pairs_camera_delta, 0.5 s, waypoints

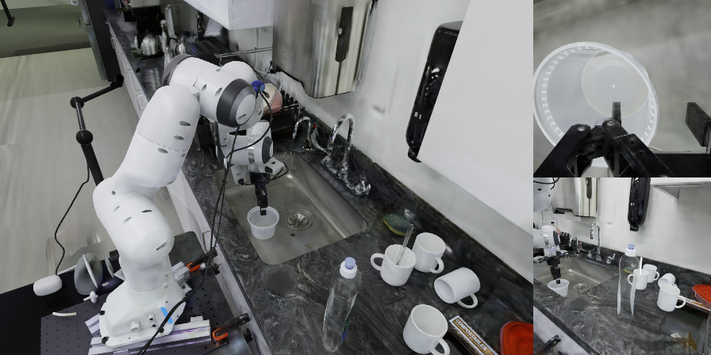R -20 120 1303, 3 92 40, -18 -38 91, 58. Camera 949, 1 -79 -61

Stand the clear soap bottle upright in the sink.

position x=-1 y=-129 z=-90 rotation rx=+0.0 ry=-0.2 rz=+0.0 grip=+1
